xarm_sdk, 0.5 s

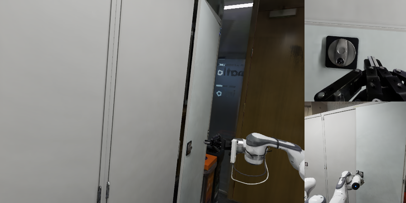R 645 -52 307, 77 64 -6, 0 9 100, 0. Camera -147 963 652, 81 -58 -9, -57 -81 9
arm.set_servo_cartesian([644.9, -51.9, 306.8, 93.3, 4.0, 129.7])
arm.set_gripper_position(3)

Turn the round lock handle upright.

arm.set_servo_cartesian([667.6, -44.4, 276.8, 91.9, 2.0, 129.8])
arm.set_gripper_position(417)
